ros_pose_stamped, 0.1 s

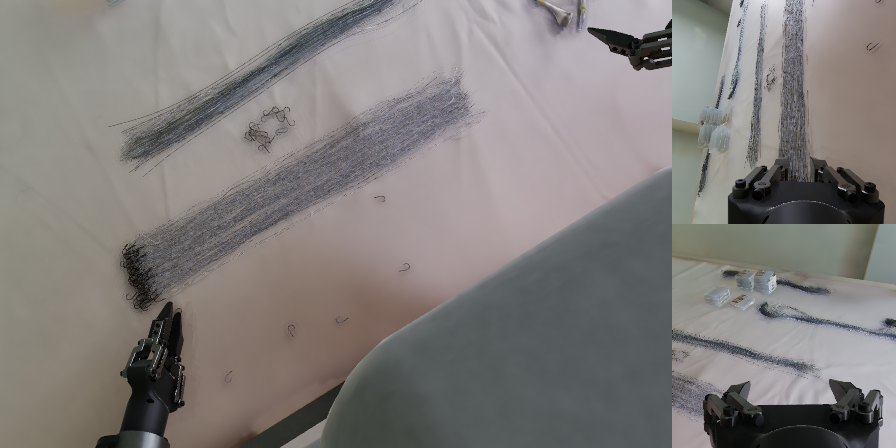R 299 -454 226, 76 29 -58, 37 -93 1, 89. L 281 155 41, 69 -54 -48, -56 2 -83, 25. Camera 116 17 1091, 15 -9 -98, -52 -85 0
right_pose: {position: {x: 0.2990, y: -0.4543, z: 0.2261}, orientation: {x: -0.873, y: -0.168, z: -0.451, w: 0.080}}
right_gripper: {position: 0.0894}
left_pose: {position: {x: 0.2814, y: 0.1547, z: 0.0412}, orientation: {x: -0.502, y: 0.700, z: -0.487, w: 0.146}}
left_gripper: {position: 0.0252}

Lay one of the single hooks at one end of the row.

left_pose: {position: {x: 0.2814, y: 0.1561, z: 0.0420}, orientation: {x: -0.649, y: 0.568, z: -0.506, w: 0.036}}
left_gripper: {position: 0.0259}
